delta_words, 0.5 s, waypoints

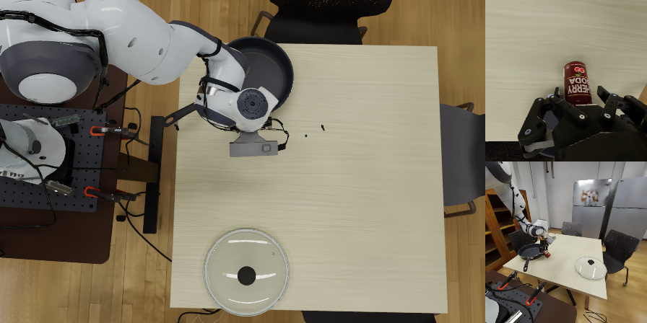R 15 1041 217, -2 100 5, -100 -2 -6, 87. Camera 1103, 0 99 10, 100 0 0

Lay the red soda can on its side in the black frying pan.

R right 3 down 7 tipnear 1 tipright 1 open 1
